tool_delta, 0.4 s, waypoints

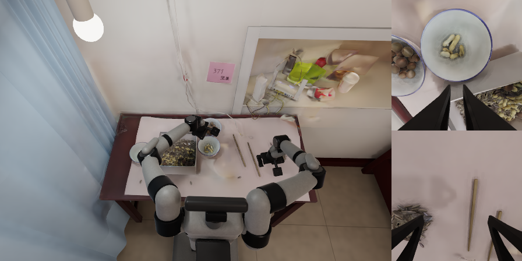R 395 1216 574, 1 100 0, -98 1 -18, 89. L 26 1161 720, 12 99 -5, -38 0 -93, 17. Camera 1300, -1 83 55, 100 1 0

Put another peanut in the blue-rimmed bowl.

R500500500 L531515595500478496501
